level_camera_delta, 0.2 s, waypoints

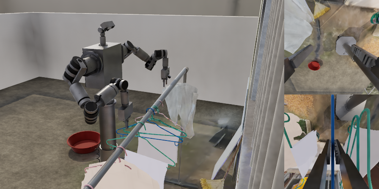R -100 776 1501, 5 100 -2, 32 0 95, 7. L 213 717 2238, 2 100 -2, -33 -1 -94, 78. Camera 2125, 0 34 94, 100 0 0

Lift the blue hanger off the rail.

R489481496502495503493 L500500502500500500500
